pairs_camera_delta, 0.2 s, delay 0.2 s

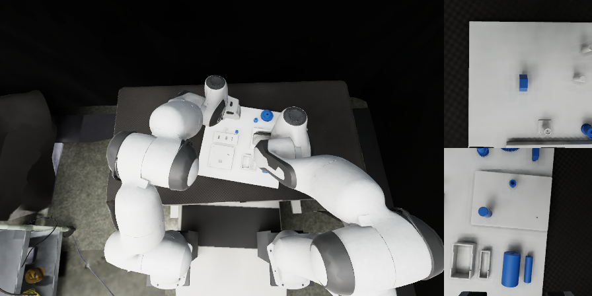R 218 -7 1031, 1 31 95, 100 8 -3, 36. L -17 -142 1175, 2 32 95, 98 16 -8, 29. Camera 1173, 0 -32 -95

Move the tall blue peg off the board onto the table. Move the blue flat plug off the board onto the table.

R: position x=-50 y=-25 z=+108 rotation rx=-0.5 ry=+1.0 rz=+4.7 grip=-1 | L: position x=+14 y=-17 z=+31 rotation rx=-0.2 ry=-1.0 rz=+0.0 grip=+1
